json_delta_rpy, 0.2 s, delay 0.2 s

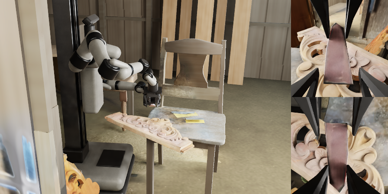R 345 -50 144, -2 22 -97, 100 9 0, 26. L 337 9 105, 9 -98 -17, -100 -9 1, 57. Camera 479 -1818 827, -9 93 -34, 100 10 0

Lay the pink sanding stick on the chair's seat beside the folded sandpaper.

{"right": {"grip": 0.21}, "left": {"position": {"x": 0.5, "y": 0.0, "z": 0.1}, "rotation": {"roll": 0.0, "pitch": 0.3, "yaw": 0.5}, "grip": 0.57}}
